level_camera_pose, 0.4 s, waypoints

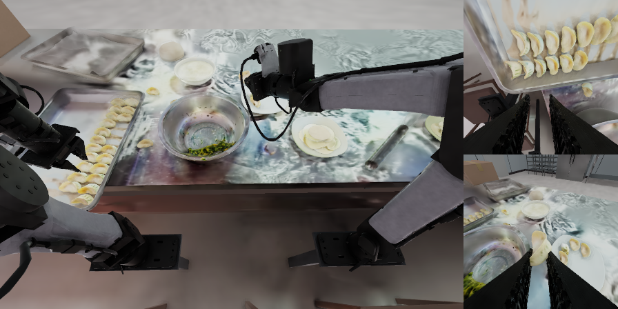R 61 369 509, -51 43 74, 83 3 56, 22. L -385 423 244, 3 100 3, 23 -3 97, 32. Camera 541, 1 84 54, 100 -1 0
R515592377449543574583503556022 L404606311503600503523497597032

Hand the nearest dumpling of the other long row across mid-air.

R532601392457549576587501549022 L396611301502600507519492598033
